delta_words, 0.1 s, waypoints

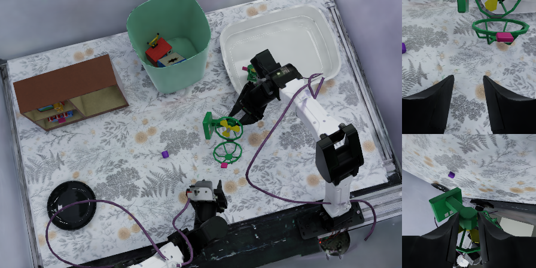R 96 1252 340, -54 82 -19, 75 37 -55, 28. L 29 1270 154, 10 29 95, 97 -22 -3, 44. Camera 1387, 0 97 23, 100 0 0

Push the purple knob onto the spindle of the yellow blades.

R left 1 tipnear 1 close 28 L left 48 down 33 away 20 tipaway 2 ccw 6 tipleft 2 close 1
